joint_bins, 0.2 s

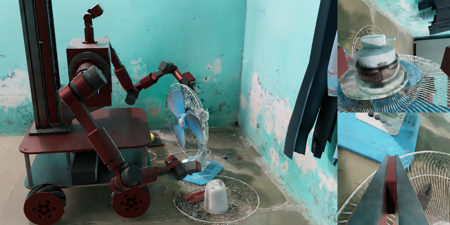R joints 124 -66 -141 -74 68 36 -57, 475 -128 107, 46 65 -61, 89 -35 29, 0. L joints -113 -76 119 -112 -56 63 -54, 562 149 422, 36 -85 -39, -1 -42 91, 92. Camera 133 -1769 1051, 13 93 -34, 99 -14 0

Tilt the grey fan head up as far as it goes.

128 128 128 128 128 128 128 0 133 131 129 124 131 125 114 255
